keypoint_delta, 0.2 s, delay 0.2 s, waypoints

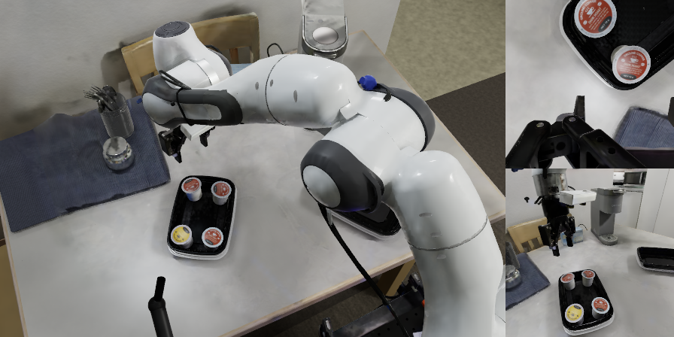R -149 1010 729, 2 99 -13, -75 -7 -66, 73. Camera 1159, 0 83 56, 100 0 0

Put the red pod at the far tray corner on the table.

R487539451509491539540509499
